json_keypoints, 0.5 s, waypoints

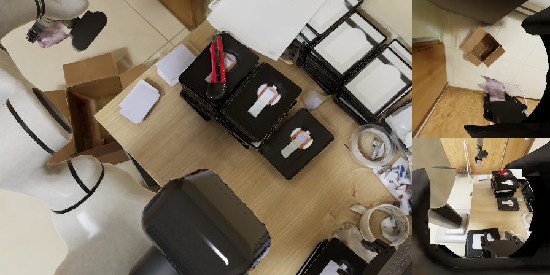R 256 -191 203, -2 47 -88, 100 5 0, 61. L 150 671 45, -15 50 -85, -97 -26 2, 49. Camera 40 -37 1011, 21 22 -95, 73 -69 0
{"right": {"points": [258.4, -246.6, 308.9, 215.6, -192.5, 202.8, 296.2, -188.8, 202.8]}, "left": {"points": [167.8, 610.9, 147.3, 116.8, 661.8, 45.3, 183.1, 679.7, 44.3]}}

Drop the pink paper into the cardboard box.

{"right": {"points": [258.5, -246.2, 308.9, 215.1, -192.3, 202.7, 296.9, -188.5, 202.7]}, "left": {"points": [174.7, 641.9, 125.5, 143.3, 706.4, 28.4, 168.6, 713.3, 28.3]}}
